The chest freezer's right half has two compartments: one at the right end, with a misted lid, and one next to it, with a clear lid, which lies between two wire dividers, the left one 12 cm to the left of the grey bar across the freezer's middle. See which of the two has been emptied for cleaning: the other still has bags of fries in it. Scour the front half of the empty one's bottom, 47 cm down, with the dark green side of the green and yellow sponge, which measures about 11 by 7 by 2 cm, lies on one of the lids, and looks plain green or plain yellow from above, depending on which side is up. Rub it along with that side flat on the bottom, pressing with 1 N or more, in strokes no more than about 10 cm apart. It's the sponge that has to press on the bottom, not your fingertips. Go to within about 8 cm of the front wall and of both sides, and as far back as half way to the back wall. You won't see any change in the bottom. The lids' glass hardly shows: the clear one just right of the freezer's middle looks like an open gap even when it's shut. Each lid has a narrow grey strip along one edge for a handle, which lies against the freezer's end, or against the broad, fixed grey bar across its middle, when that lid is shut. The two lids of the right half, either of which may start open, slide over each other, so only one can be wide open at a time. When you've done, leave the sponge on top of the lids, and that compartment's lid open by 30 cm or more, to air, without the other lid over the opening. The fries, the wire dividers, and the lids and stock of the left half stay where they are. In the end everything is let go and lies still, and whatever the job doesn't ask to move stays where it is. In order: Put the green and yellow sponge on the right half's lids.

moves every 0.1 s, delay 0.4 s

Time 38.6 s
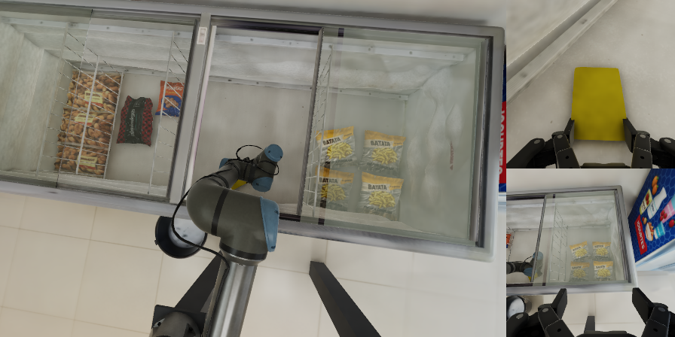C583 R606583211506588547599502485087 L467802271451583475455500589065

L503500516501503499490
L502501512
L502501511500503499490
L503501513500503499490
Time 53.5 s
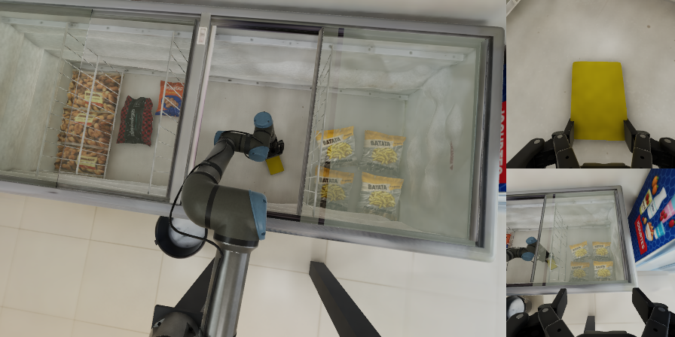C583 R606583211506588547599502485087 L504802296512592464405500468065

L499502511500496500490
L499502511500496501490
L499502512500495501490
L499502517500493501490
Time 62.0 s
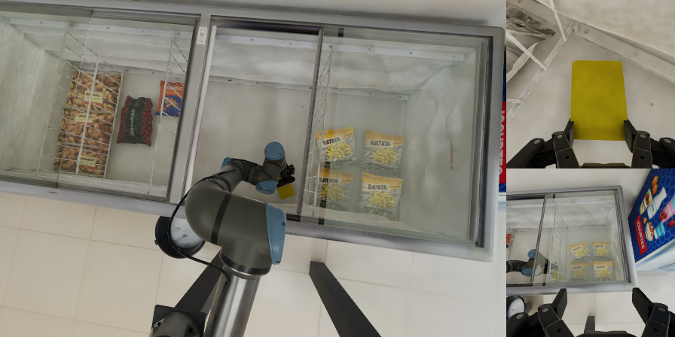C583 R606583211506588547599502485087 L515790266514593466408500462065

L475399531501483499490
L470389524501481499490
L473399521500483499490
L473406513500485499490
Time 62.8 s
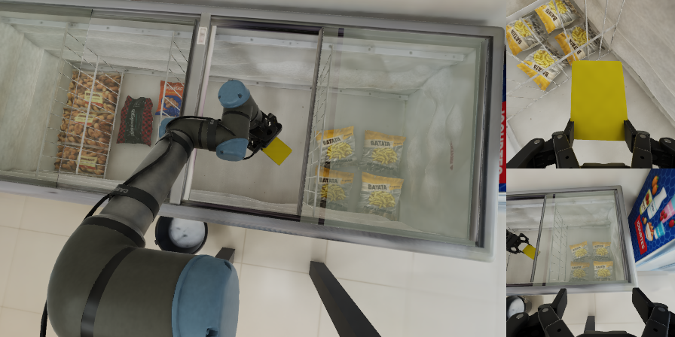C583 R606583211506588547599502485087 L498712296528593478433502426065

L493477497500496499490
L499495499
hold
hold
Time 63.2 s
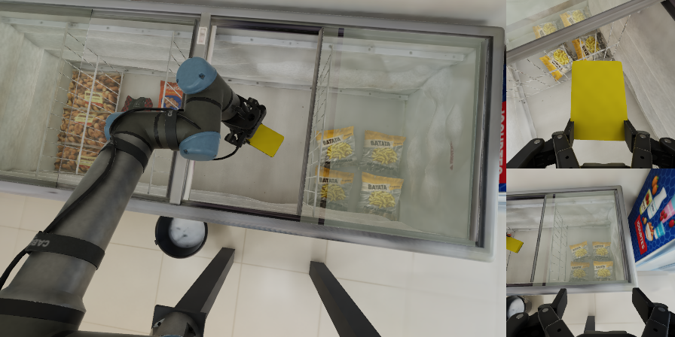C583 R606583211506588547599502485087 L487679296533593484449503414065

hold
L518501495499502500490
L562502483499505500490
L620504461498510501490
L596503467499508500490
L611504451498510501490
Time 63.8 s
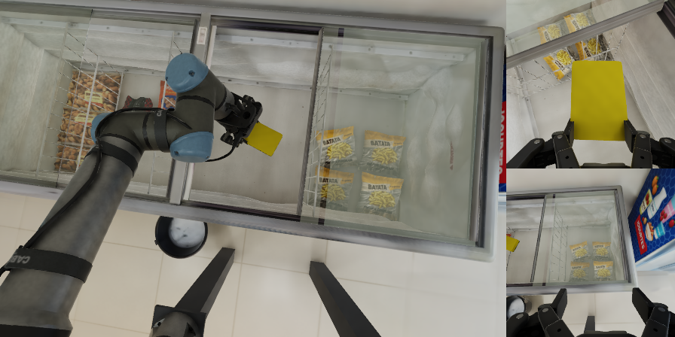C583 R606583211506588547599502485087 L486675296533593485451504413065

L619504435498511500490
L608503440499510501490
L583503443499508500490
L553502459499505501490
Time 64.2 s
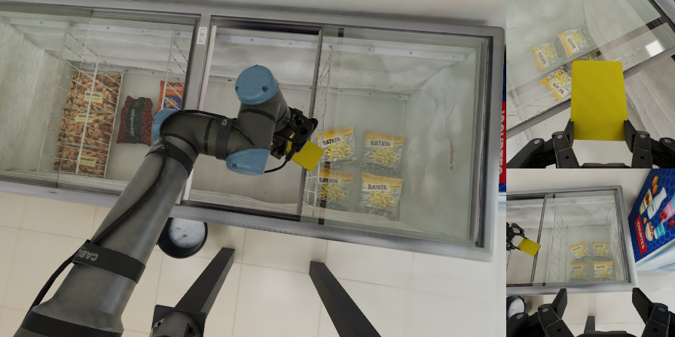C583 R606583211506588547599502485087 L518676285531593480443502418065

L546502464499505500490
L511501491
hold
hold
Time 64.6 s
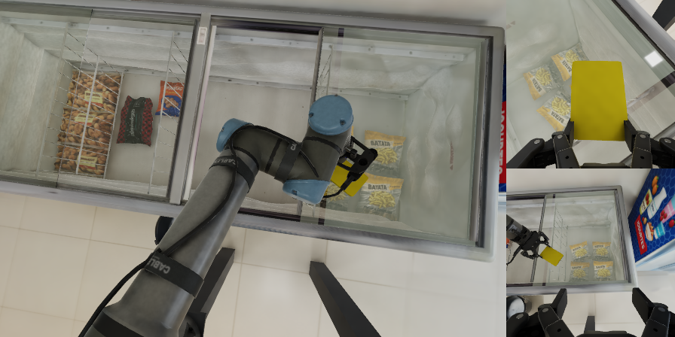C583 R606583211506588547599502485087 L553677264528593475434500425065

hold
L501507500
L501512500
L500512500
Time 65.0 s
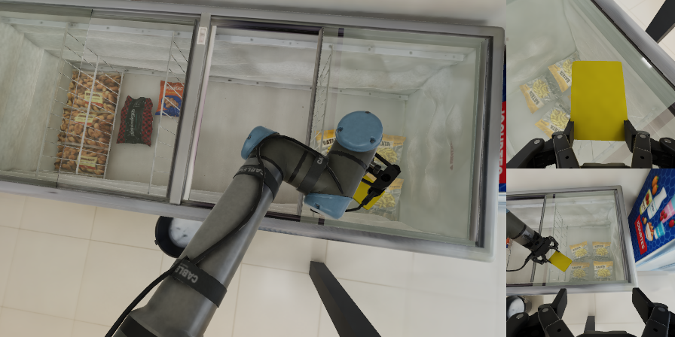C583 R606583211506588547599502485087 L560677259528593474432500427065

L500510499
L500510499
L500510499
L500508499
L500508500
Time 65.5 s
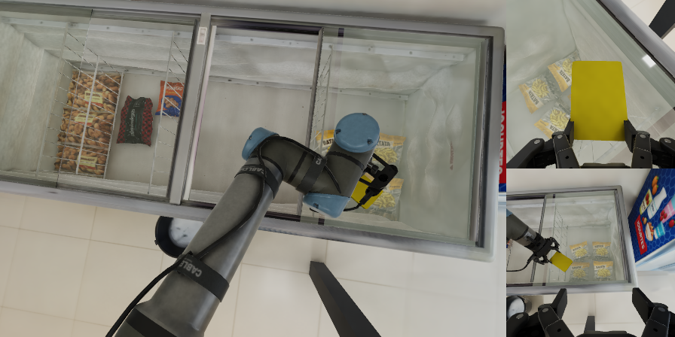C583 R606583211506588547599502485087 L560680259528593474432500427065

L500507500
L500505500
L500502499500500500514
L500502499500500500509
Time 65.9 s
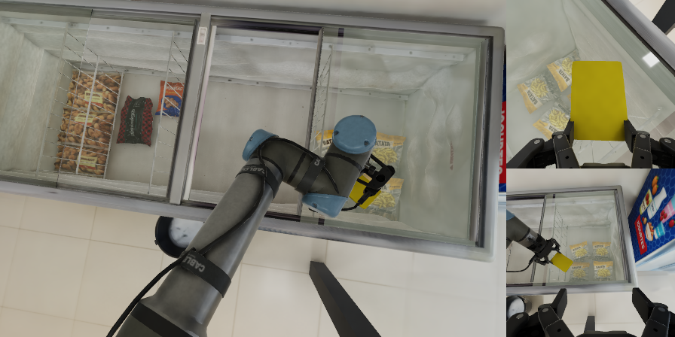C583 R606583211506588547599502485087 L560683259528593474432500427065

L500501499500500500523
L500500500500500500515
L500498500500500500512
L500496500
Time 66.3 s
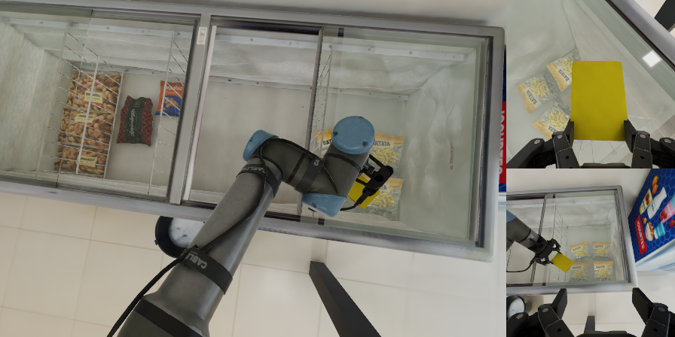C583 R606583211506588547599502485087 L560685259528593474432500427069

L500491500
L501485500
L501481501
L501481501
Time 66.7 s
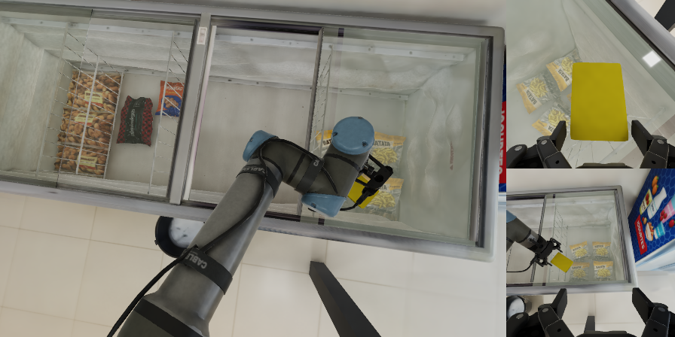C583 R606583211506588547599502485087 L560685259528593474432500427088

L501487500
L500493500
L500497500
L500497500
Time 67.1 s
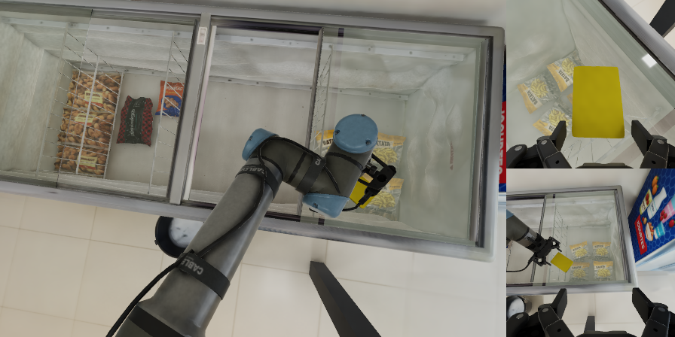C583 R606583211506588547599502485087 L560681259527593474432500427088

L500498500
L500498500
hold
hold
hold
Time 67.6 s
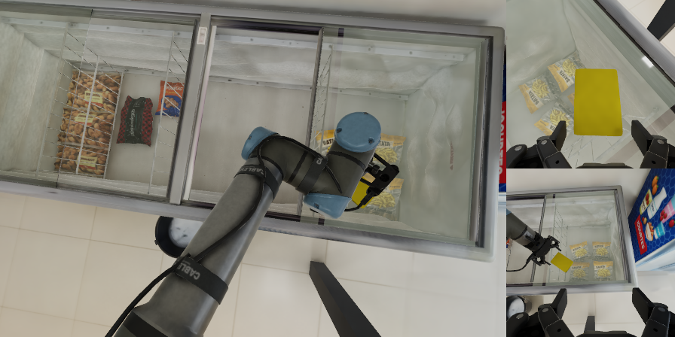C583 R606583211506588547599502485087 L560678259528593474432500427088

L496488497
L484459488
L468426475
L457408464
L456415460
L468441469
L484472484
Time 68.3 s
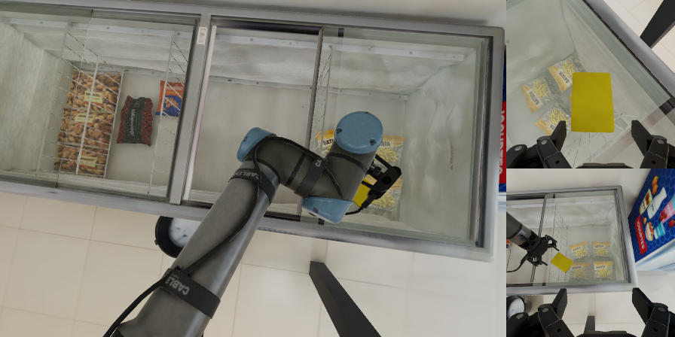C583 R606583211506588547599502485087 L557670256528593474432500427088

L496493496
hold
hold
hold
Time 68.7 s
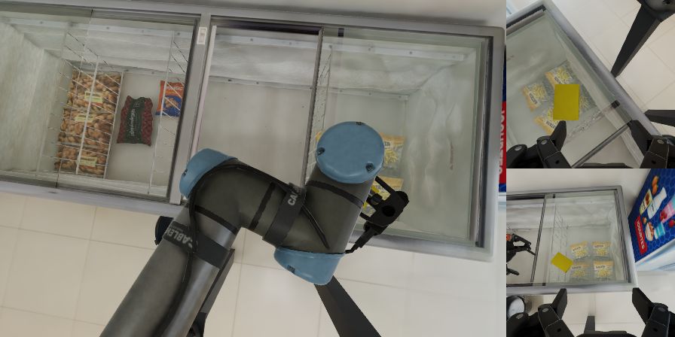C583 R606583211506588547599502485087 L543643244528593474432500427088

hold
hold
hold
hold
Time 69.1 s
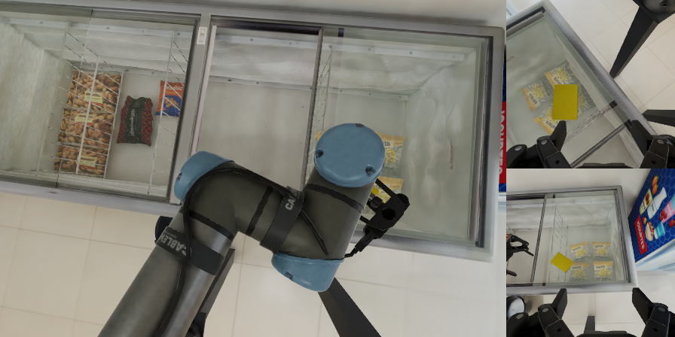C583 R606583211506588547599502485087 L543642243528593474432500427088

hold
hold
hold
hold
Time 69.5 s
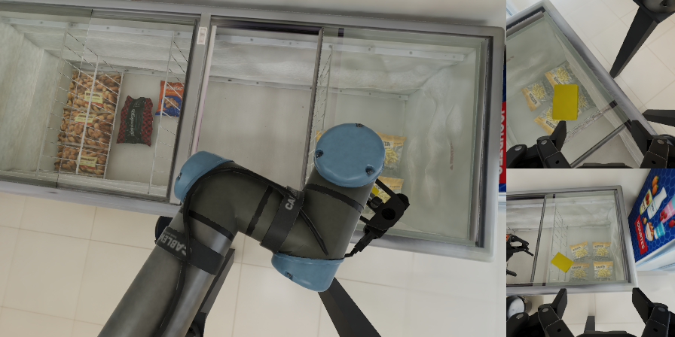C583 R606583211506588547599502485087 L543642243528593474432500427088

hold
hold
hold
hold
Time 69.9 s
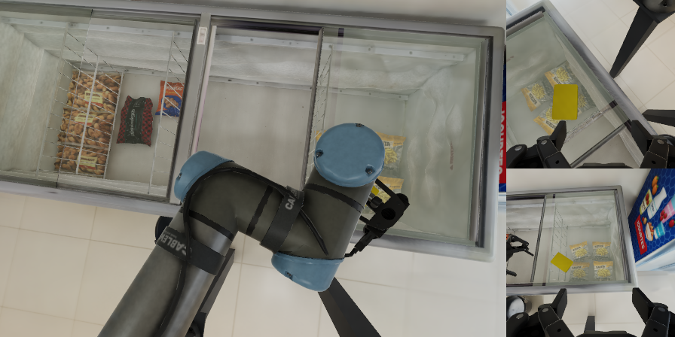C583 R606583211506588547599502485087 L543642243528593474432500427088

done
